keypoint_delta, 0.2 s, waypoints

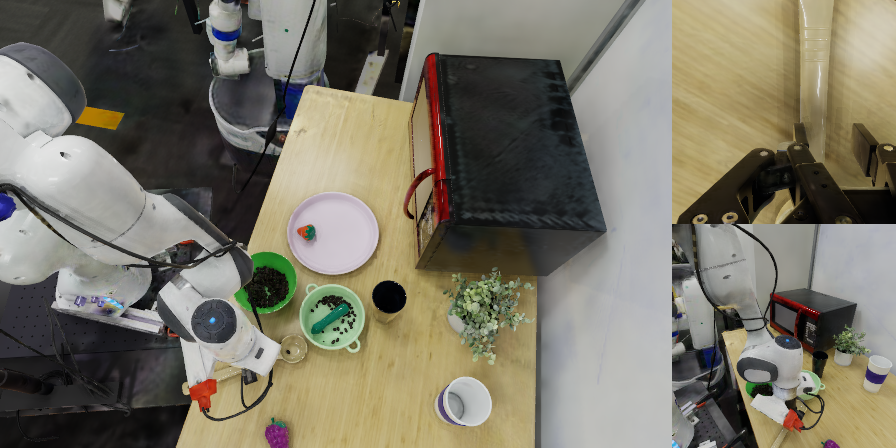R -191 1015 181, -2 100 1, -32 -1 95, 38. Camera 1056, 0 89 46, 100 -1 0

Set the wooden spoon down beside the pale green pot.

R505516494501499502503500493
